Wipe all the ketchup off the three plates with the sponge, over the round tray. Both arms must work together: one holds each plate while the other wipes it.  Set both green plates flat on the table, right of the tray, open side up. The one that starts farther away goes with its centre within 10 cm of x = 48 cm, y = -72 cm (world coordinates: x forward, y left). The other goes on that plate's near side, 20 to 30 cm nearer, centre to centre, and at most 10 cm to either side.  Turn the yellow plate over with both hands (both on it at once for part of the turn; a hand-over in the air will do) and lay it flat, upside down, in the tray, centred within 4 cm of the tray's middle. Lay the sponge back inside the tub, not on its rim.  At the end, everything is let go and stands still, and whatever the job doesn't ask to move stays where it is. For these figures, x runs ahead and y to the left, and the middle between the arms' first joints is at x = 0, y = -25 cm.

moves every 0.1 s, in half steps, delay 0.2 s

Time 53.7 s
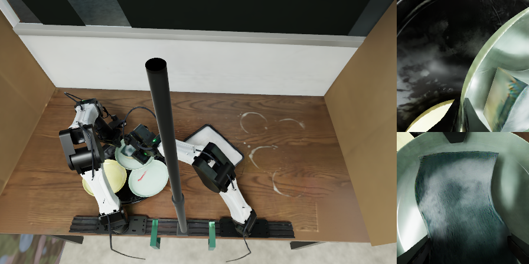C556 R439725370450583525545500589059 L415726379532594487589465471003

R493494480499494502490 L504498500
R509494496499494502490 L506496501
R524496511499494502490 L506496501
R522496531499494502490 L506498501
R520494546500494500490 L506498501
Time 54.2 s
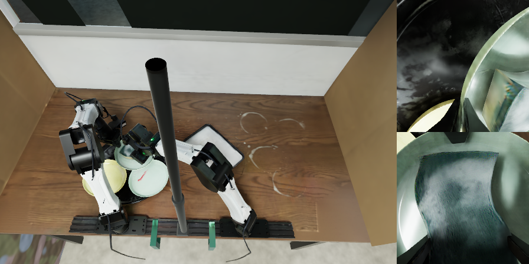C556 R438725370451584524544501590059 L414727379531594487590467470003

R505492544 L504498500
R488494541
R478494518
R475496495
R484494475
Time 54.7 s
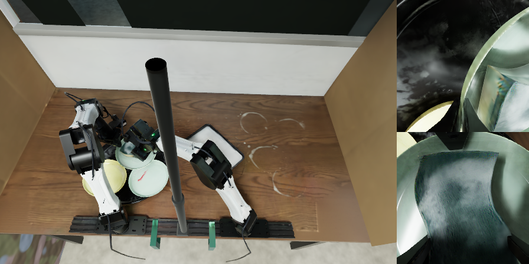C556 R437725373449584520541503591059 L415726380533594488589465471003

R487494458
R503496458
R519496463
R529496486 L502498504
R536496509 L500500504
